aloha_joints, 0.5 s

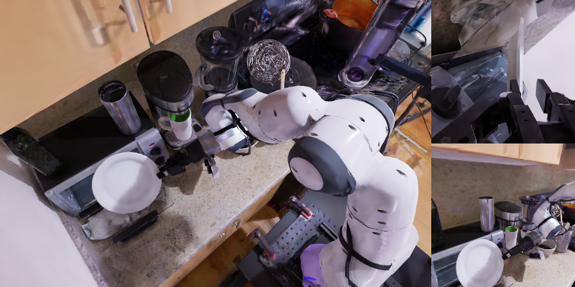R joints -8 26 6 -125 93 111 -108, 579 200 127, 27 93 -25, -65 37 67, 26. Camera 202 303 1006, 33 -32 -89, -70 -72 0
[-0.142, 0.453, 0.102, -2.180, 1.626, 1.939, -1.878, 0.29]

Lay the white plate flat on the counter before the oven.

[-0.142, 0.421, 0.101, -2.207, 1.628, 1.941, -1.870, 0.30]
